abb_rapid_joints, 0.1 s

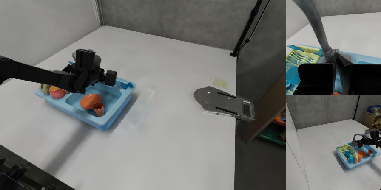R joints 0 146 98 19 -18 0, 649 51 149, 83 31 -46, 27 -95 -15, 0. Camera 206 -359 576, 65 28 -71, 40 -91 1
MoveAbsJ [-0.3,146.0,97.9,18.9,-18.4,-0.2], vmax, fine, tool0;
g_MoveTo 0.0;

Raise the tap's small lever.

MoveAbsJ [-0.5,145.5,99.7,15.5,-18.8,-0.4], vmax, fine, tool0;
g_MoveTo 0.8;
